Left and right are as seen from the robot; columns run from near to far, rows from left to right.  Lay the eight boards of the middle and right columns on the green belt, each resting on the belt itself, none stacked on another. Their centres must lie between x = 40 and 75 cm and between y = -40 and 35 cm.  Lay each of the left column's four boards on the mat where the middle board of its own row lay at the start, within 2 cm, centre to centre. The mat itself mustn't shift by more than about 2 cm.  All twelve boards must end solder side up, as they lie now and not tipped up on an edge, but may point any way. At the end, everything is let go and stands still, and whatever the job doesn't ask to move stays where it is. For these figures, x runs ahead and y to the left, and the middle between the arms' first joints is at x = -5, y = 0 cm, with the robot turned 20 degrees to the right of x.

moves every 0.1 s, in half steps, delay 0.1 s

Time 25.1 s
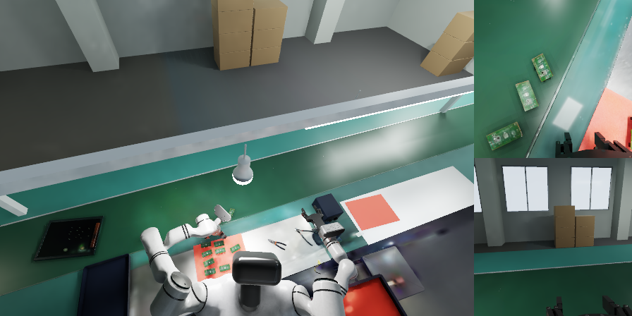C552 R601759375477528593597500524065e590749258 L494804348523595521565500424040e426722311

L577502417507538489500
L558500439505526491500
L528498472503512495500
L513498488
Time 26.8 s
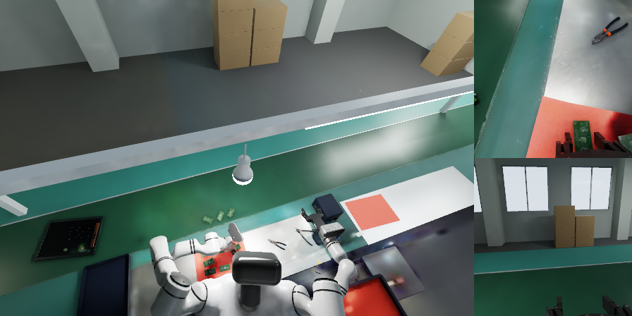C552 R601759375477528593597500524065e590749258 L509812336533593518549500413027e431731306

L502500502500500500474
L500500502500500500474
L500500502500500500474
L500488500
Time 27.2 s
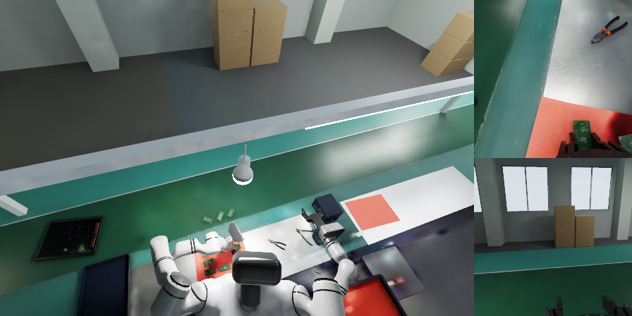C552 R601759375477528593597500524065e590749258 L509812336533593518548499412027e431730307

L500476502
L500462500
L498456500
L498472500
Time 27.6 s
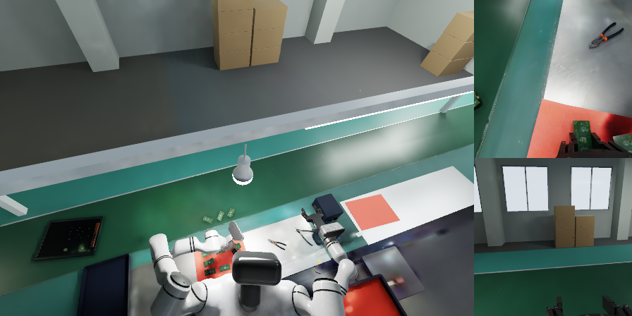C552 R601759375477528593597500524065e590749258 L509806337533593518549499413027e431729308

L498492500e502504498
Le503508495
hold
hold
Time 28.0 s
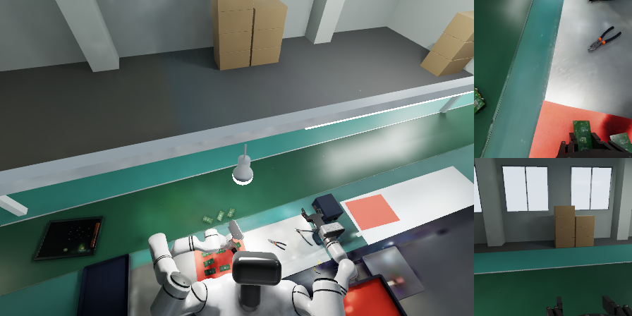C552 R601759375477528593597500524065e590749258 L509805337533593518549500413027e430728308

hold
L486498518500494500490
L469498539500486500490
L438498575500474502490
L418498596500468502490
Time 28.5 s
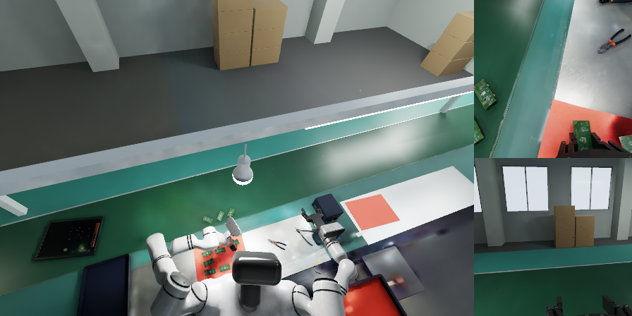C552 R601759375477528593597500524065e590749258 L503804344531593520556499417027e428727308

L406496612500464502490
L406496610500462500490
L408494612502462500490e497492505
L410496611500464500490e508496511
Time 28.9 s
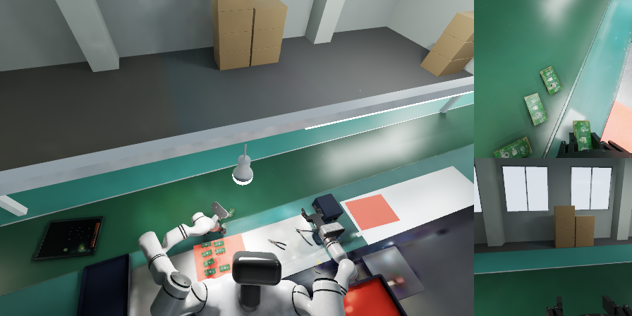C552 R601759375477528593597500524065e590749258 L484803367524593529576500435027e425723310

L412498607498464500490
L416496608500464500490
L425516601502464500490
L436538590502466498490
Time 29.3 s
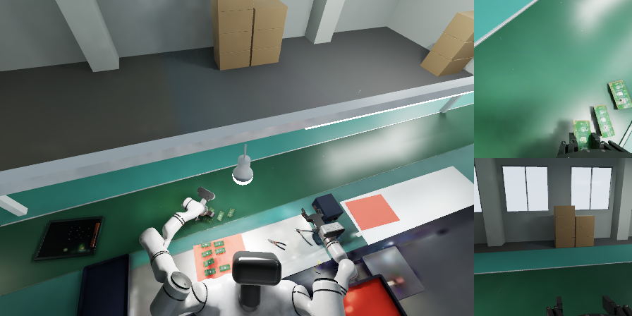C552 R601759375477528593597500524065e590749258 L465804389515593534590501457027e430721314

L470550547500482498490
L498546516
L512532500
L504520499
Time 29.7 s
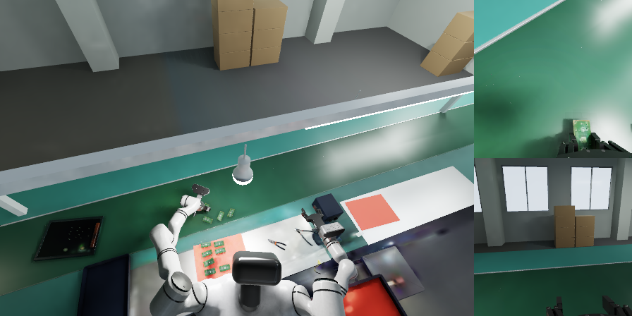C552 R601759375477528593597500524065e590749258 L461814395513593535593501464027e436722318

L504508501500500498515
L502502500500500498515
L502498502500500500513
hold
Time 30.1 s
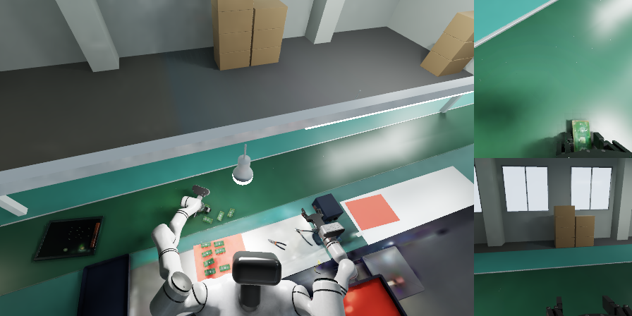C552 R601759375477528593597500524065e590749258 L462814395513593535593500464040e438723318

hold
hold
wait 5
L498480500
L498458500
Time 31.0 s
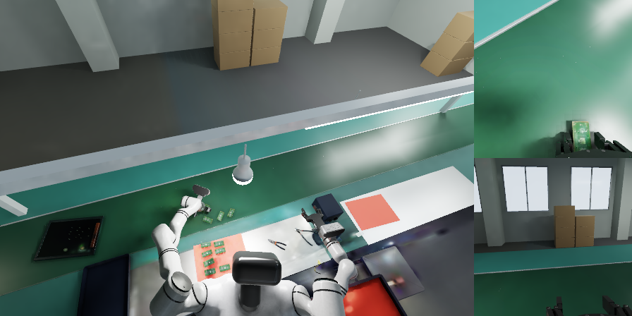C552 R601759375477528593597500524065e590749258 L462812395513593534593500465040e435722317

L513446476500506500500
L527450448498510500500
L550474406496516501500
L563490382494520501500
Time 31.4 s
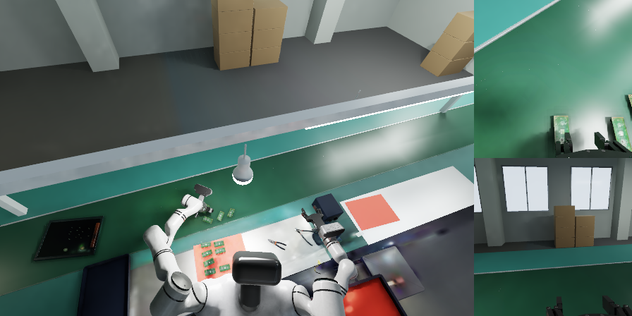C552 R601759375477528593597500524065e590749258 L471803382517593532590498457040e429722313

L573502369492524501500
L571502373494524501500e492538459
L577502372494524501500e505544461
L581502370494522499500
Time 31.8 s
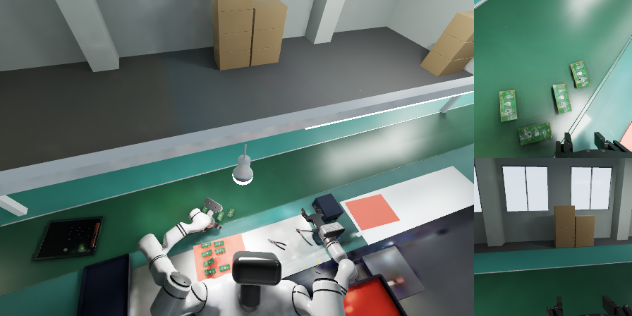C552 R601759375477528593597500524065e590749258 L487804356521595524582497443040e427728306

L581500372494524499500
L581502372494524499500
L583500373496522499500
L583498373496522501500
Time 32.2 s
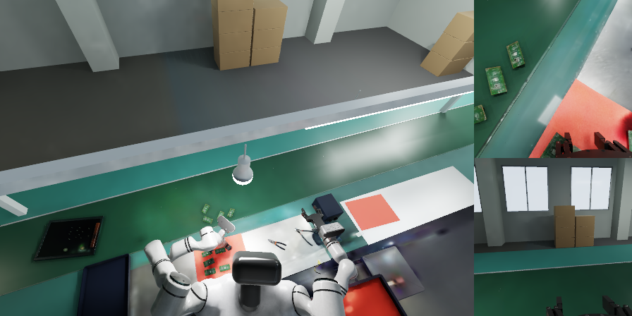C552 R601759375477528593597500524065e590749258 L501804333524596518573495432040e432734303

L567498402496520501500e555538486
L555496428496516499500e545528490
L525498464498506498500
L512496486
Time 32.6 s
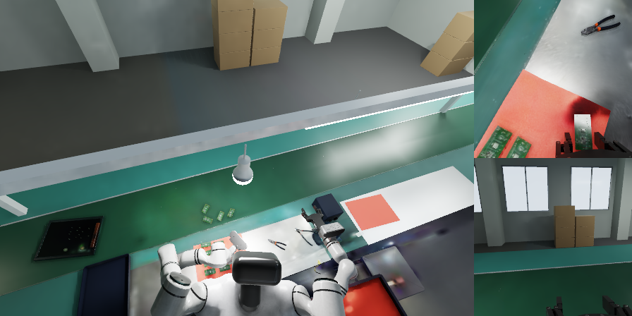C552 R601759375477528593597500524065e590749258 L511804317525596513566493425040e440739301

hold
hold
hold
L504510501500502500500
L506522503500504500500
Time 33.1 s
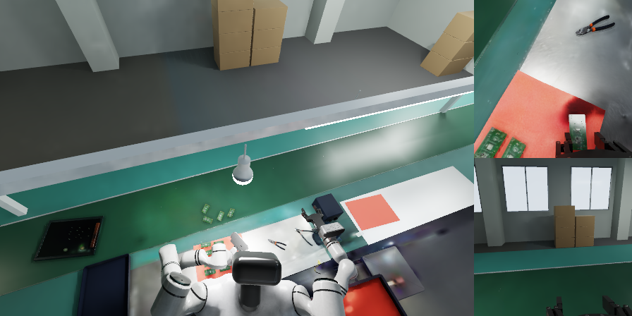C552 R601759375477528593597500524065e590749258 L511805317525596513565493424040e440740301

L507526505
L506524503
L506520503
L506520501e499496506
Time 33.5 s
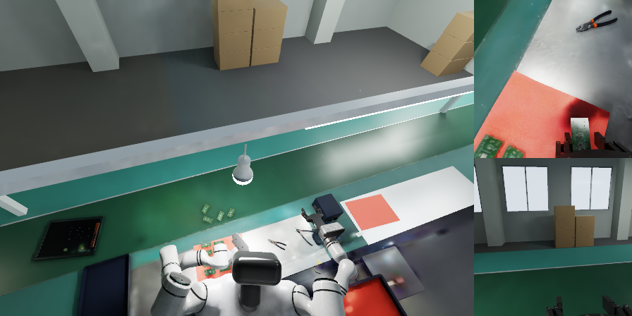C552 R601759375477528593597500524065e590749258 L512809318525596513564493424040e441740301

L504518501e499494508
L503516504
L501510504500500500460
L502504502500502500460
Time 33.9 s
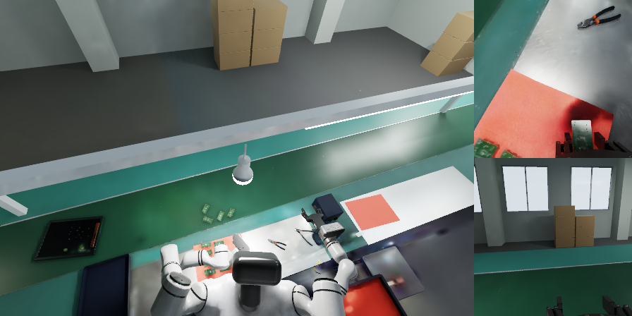C552 R601759375477528593597500524065e590749258 L513812318525596512564493424028e441740301

L500502500500500500472
L500500500500500500473
L500500500500500500473
L500500500500500500473
L500488500
L500476500
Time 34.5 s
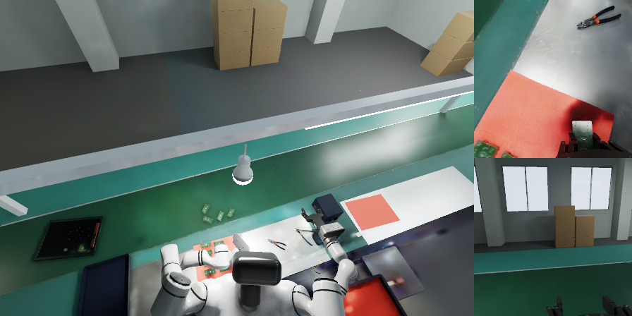C552 R601759375477528593597500524065e590749258 L513811318525596512564493424027e441739302

L502462502
L498456502
L500472502
L498492500
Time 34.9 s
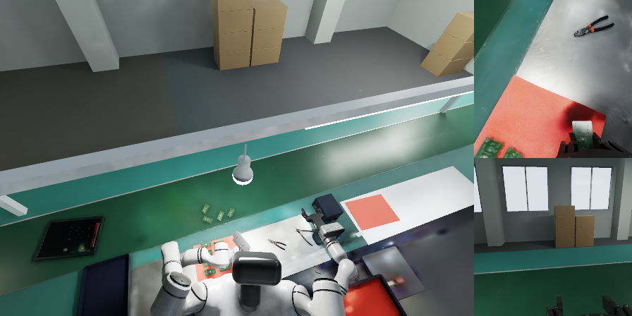C552 R601759375477528593597500524065e590749258 L513805318526596513564493423027e441738304

hold
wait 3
L482498515500496500490
L466498529500492500490
L433498556500484500490
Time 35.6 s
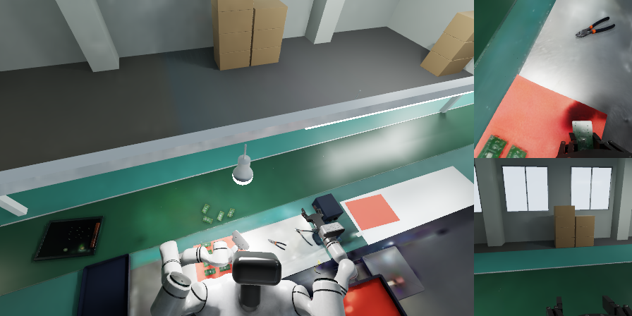C552 R601759375477528593597500524065e590749258 L510804321525596513566493425027e438736303

L409498573500480500490
L389498586500476502490
L389498586500476502490
L389498586500474502490
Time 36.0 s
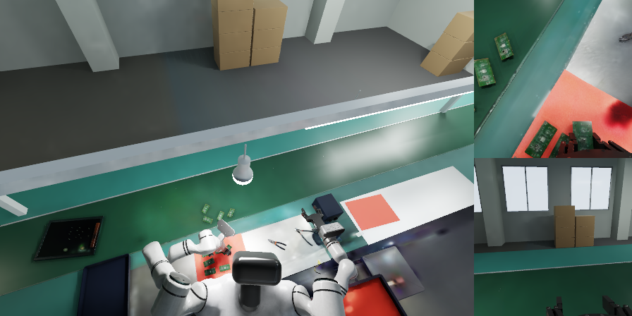C552 R601759375477528593597500524065e590749258 L491803337523596517576493435027e426731301

L389498586500474502490e459476481
L389496586500476500490e468478486
L392496583500476500490
L393498585500474500490
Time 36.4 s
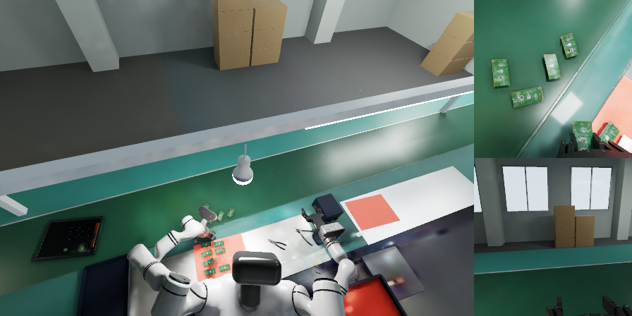C552 R601759375477528593597500524065e590749258 L466803356519596521587493451027e418725300

L395498587500476500490
L410520577500478500490
L426544567502480500490
L466550533500488498490
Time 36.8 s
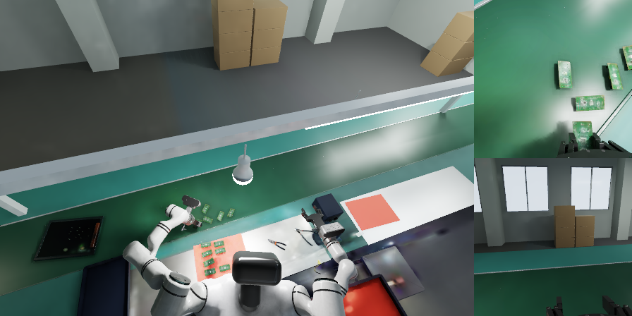C552 R601759375477528593597500524065e590749258 L449808370516596523593494463027e417723301

L495542511
L508528503
L502518502
L500508502500500500514
